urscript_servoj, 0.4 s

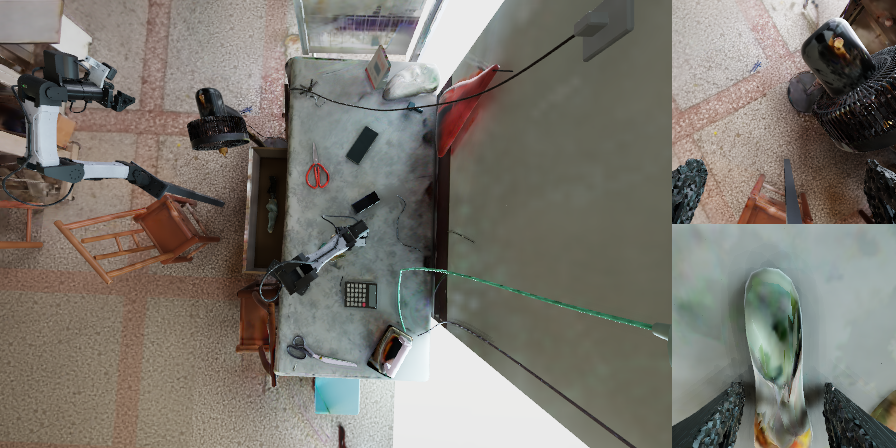R joints -22 104 61 -48 -1 34, 281 -509 262, -1 1 -100, -83 -56 0, 49. L joints 13 76 98 -84 6 9, 272 445 559, 48 0 -88, 2 -100 2, 94. Camera 265 -482 1540, 4 3 -100, 55 -83 0
servoj([-0.3768, 1.8194, 1.0705, -0.8341, -0.0134, 0.5868]) # right
rq_move(122) # right
servoj([0.2206, 1.3271, 1.7158, -1.4670, 0.1134, 0.1647]) # left
rq_move(1) # left

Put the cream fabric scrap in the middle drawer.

servoj([-0.3754, 1.8369, 1.0796, -0.8220, -0.0048, 0.5887]) # right
rq_move(173) # right
rq_move(0) # left
